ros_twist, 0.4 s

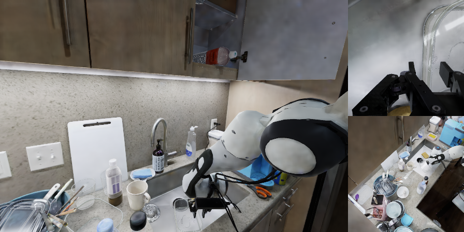R 656 74 -115, 7 4 -100, 32 95 6, 43. Camera 165 462 540, 89 -41 -21, -41 -91 3

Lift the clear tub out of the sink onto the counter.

twist: {linear: {x: 0.001, y: -0.001, z: 0.002}, angular: {x: -0.01, y: -0.01, z: 0.00}}
gripper: {position: 0.000}
